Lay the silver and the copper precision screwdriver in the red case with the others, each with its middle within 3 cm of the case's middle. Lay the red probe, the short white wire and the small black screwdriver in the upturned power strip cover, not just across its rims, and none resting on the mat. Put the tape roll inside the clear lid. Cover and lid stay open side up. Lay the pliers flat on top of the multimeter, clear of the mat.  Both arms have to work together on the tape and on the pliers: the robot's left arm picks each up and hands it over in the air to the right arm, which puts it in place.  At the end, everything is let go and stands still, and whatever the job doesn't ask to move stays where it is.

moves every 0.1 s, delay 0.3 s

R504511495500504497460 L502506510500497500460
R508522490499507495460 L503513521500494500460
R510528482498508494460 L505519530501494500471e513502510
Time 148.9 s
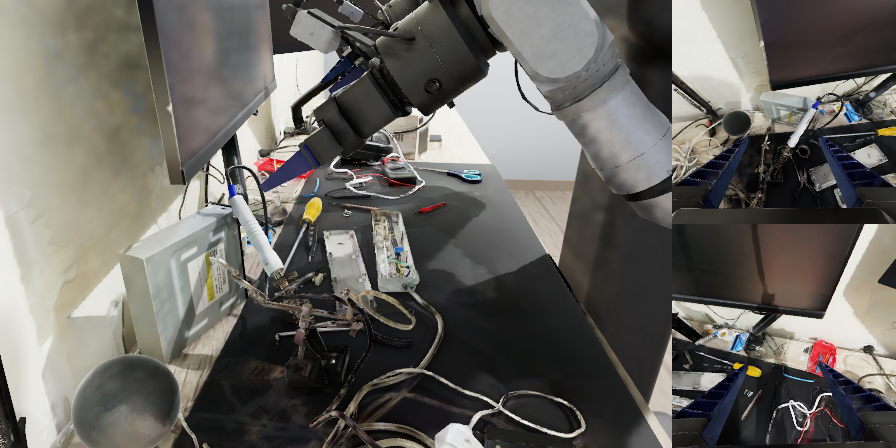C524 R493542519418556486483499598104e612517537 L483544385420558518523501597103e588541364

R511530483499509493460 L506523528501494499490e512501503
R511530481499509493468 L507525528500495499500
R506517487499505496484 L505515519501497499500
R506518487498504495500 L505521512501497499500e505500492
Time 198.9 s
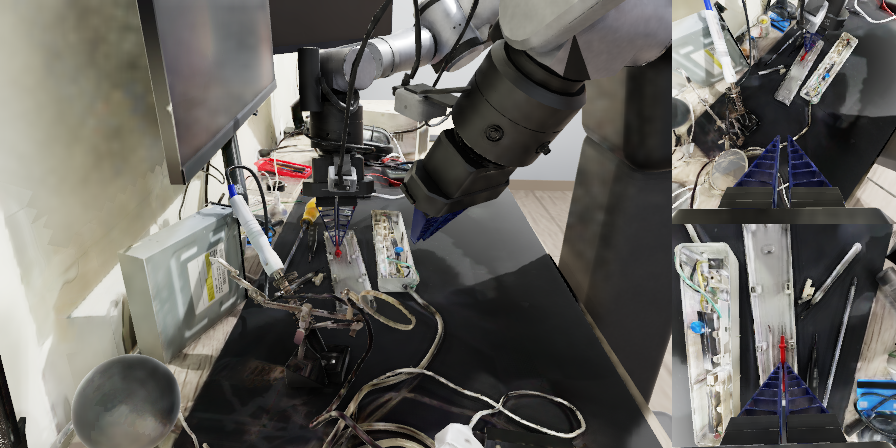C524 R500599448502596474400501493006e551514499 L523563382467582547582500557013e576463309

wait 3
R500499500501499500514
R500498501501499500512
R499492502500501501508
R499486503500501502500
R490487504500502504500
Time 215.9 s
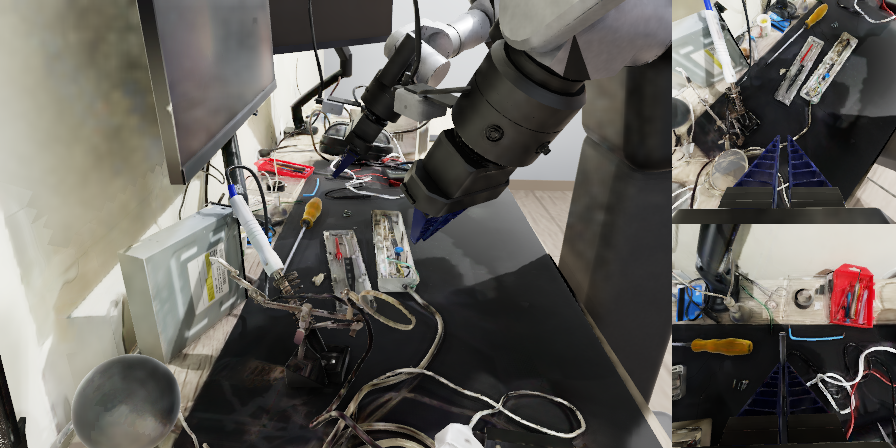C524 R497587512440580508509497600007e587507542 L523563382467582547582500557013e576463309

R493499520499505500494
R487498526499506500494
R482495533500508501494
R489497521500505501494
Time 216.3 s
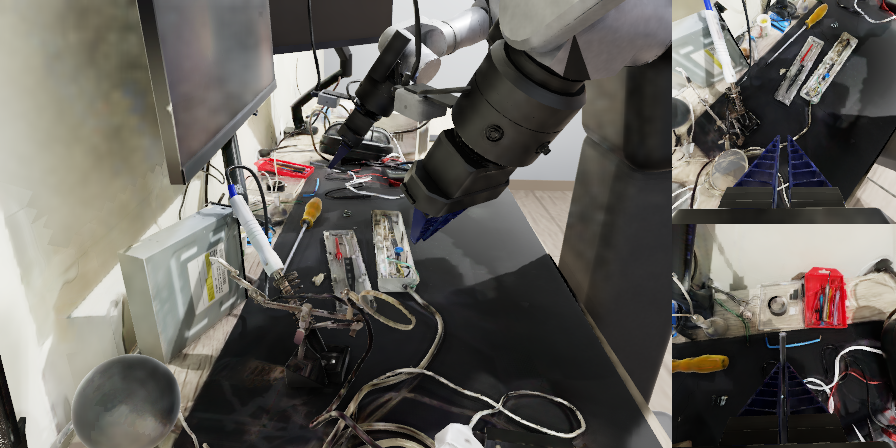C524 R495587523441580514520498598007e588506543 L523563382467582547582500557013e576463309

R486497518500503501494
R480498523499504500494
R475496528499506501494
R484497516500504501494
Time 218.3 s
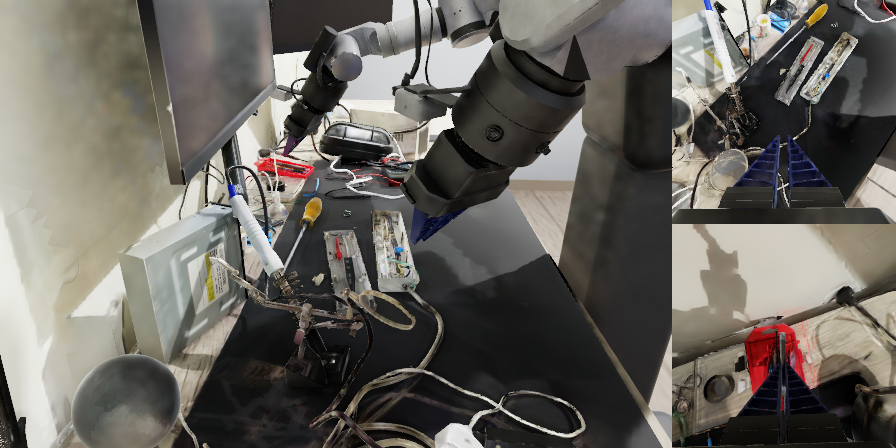C524 R467589556443579524539501592007e564506530 L523563382467582547582500557013e576463309

R499506499
R499503499
hold
hold
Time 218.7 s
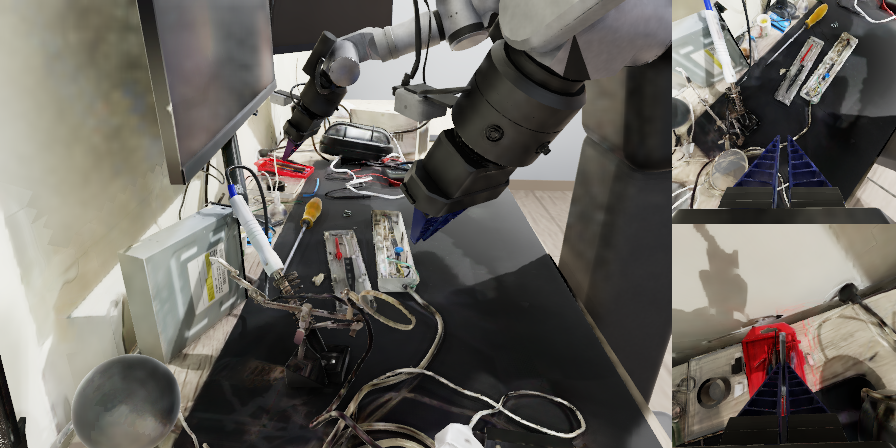C524 R467592557443579524539501592007e563507528 L523563382467582547582500557013e576463309

hold
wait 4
R501499500500501500514
R501498500500501500510
R508491497500499499506
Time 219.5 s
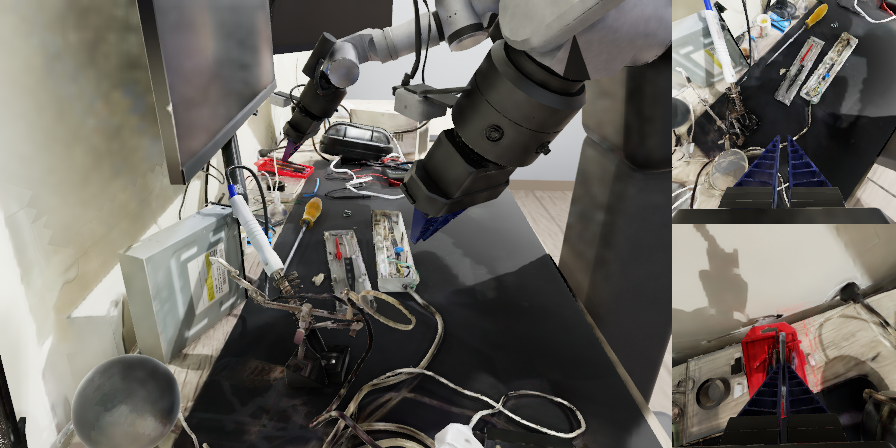C524 R466593556443579524539501592007e562507527 L523563382467582547582500557013e576463309

R515483495
R525476484500496499500
R533473473500494498500
R537473469500494498500
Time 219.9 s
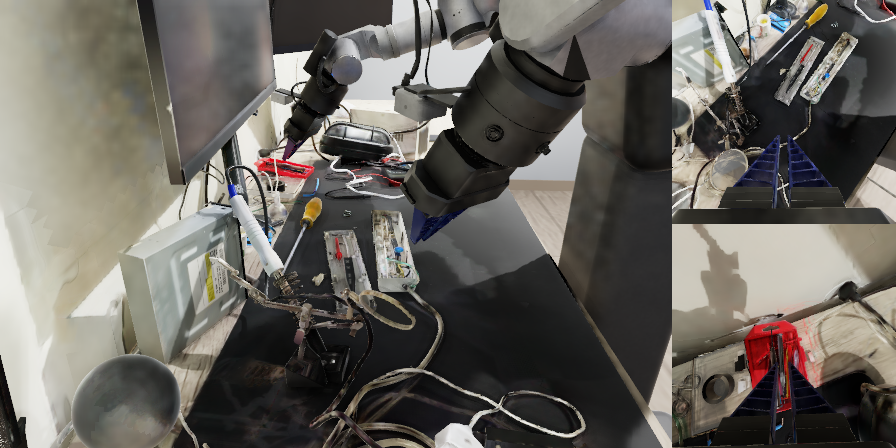C524 R468590555444579524540501592017e566506531 L523563382467582547582500557013e576463309

R535473468500493498500
R536473469500493497500
R537472469499494498500
R537473469499494498500
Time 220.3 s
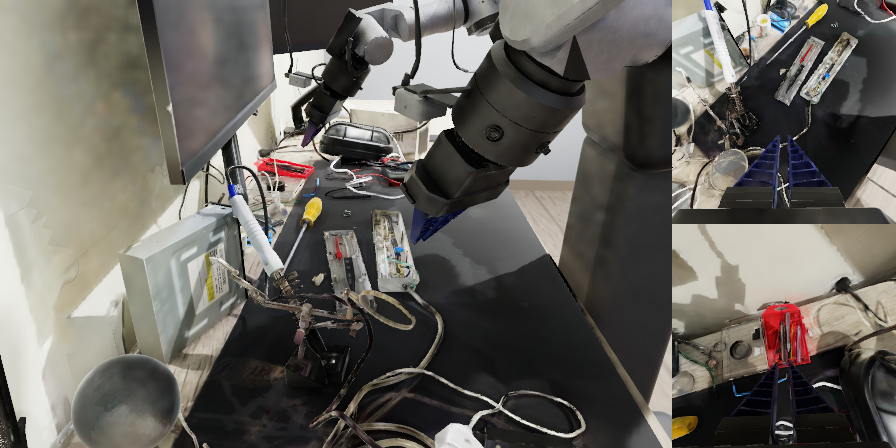C524 R480580547444581520535501594017e578501542 L523563382467582547582500557013e576463309

R537474469500494497500e520480511
R537473469500494498500e518480509
R537472470499495498500
R530478476500496498500
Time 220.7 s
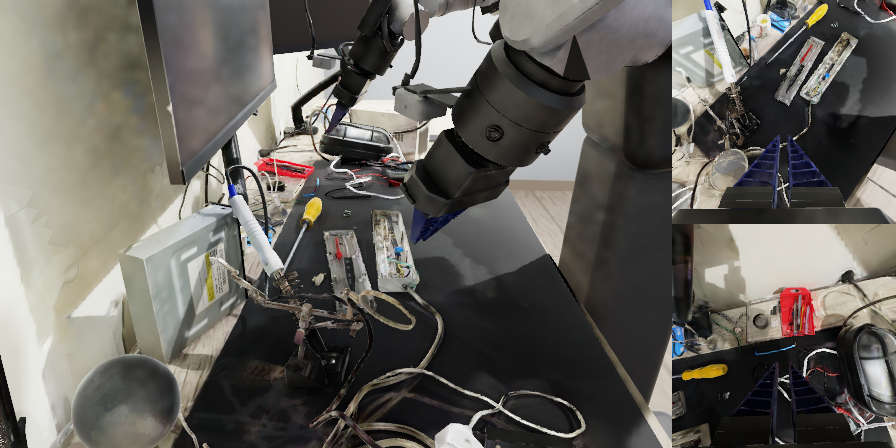C524 R497568533446583514526500597017e589490550 L523563382467582547582500557013e576463309

R522482482501496499500
R512491491
R504497498
hold
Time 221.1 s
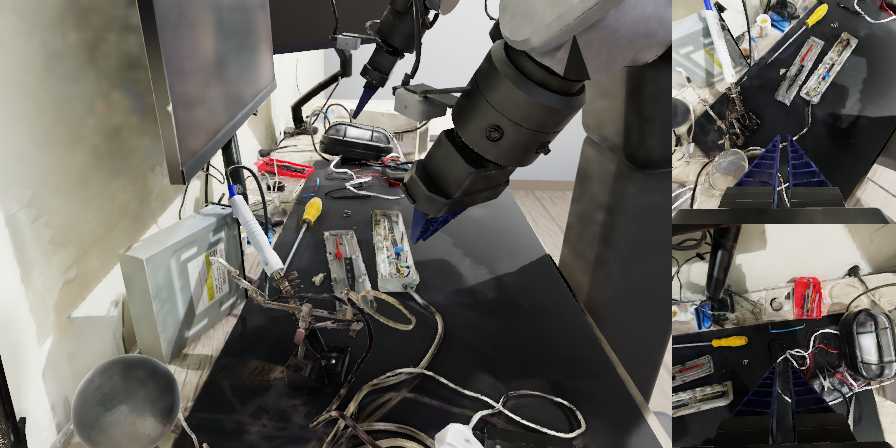C524 R510558522448585510519501598017e594482552 L523563382467582547582500557013e576463309

hold
hold
hold
hold
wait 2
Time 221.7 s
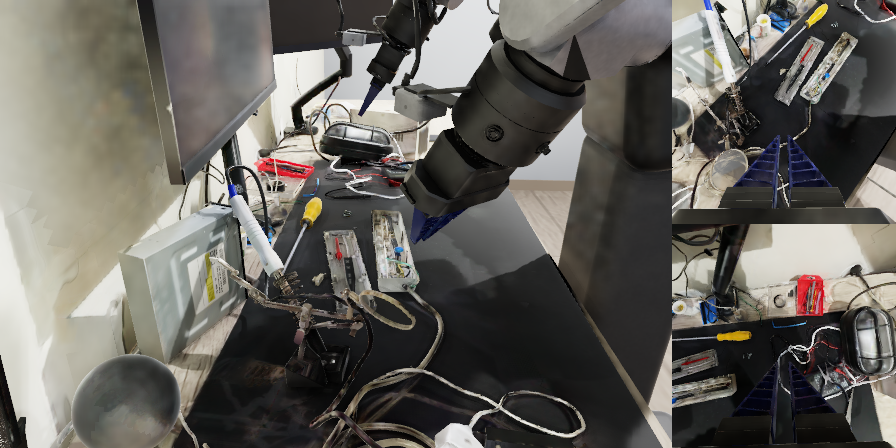C524 R512556520448585509518500598017e595480553 L523563382467582547582500557013e576463309

hold
hold
hold
hold
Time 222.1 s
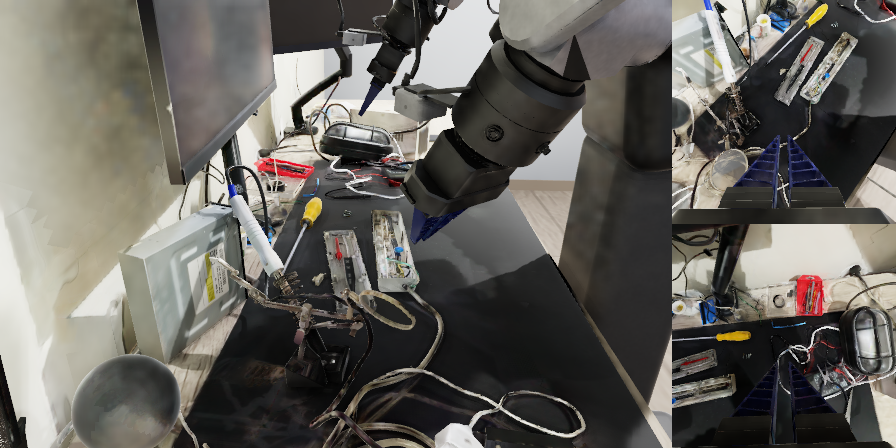C524 R512556520448585510518500598017e595479553 L523563382467582547582500557013e576463309

hold
hold
hold
hold
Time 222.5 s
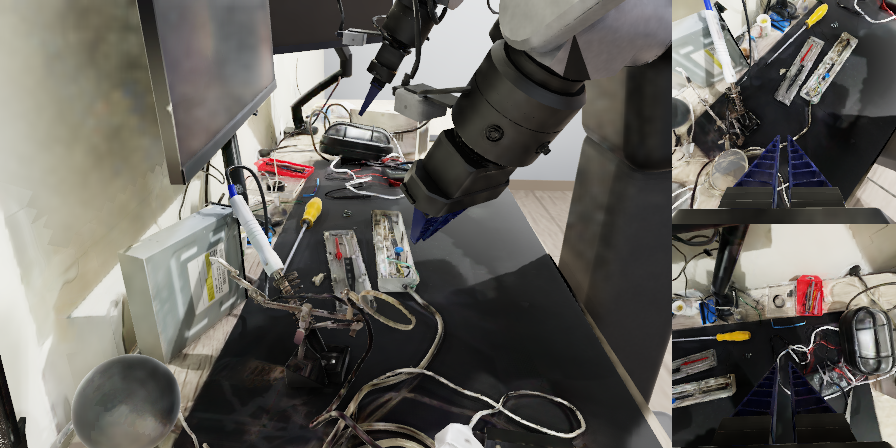C524 R512556520448585510518500598017e595479553 L523563382467582547582500557013e576463309

hold
hold
hold
hold
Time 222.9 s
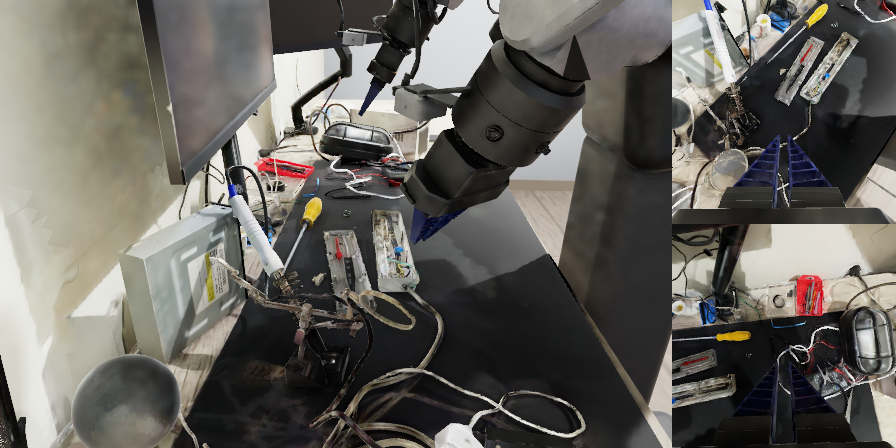C524 R512556520448585510518500598017e595479553 L523563382467582547582500557013e576463309

done
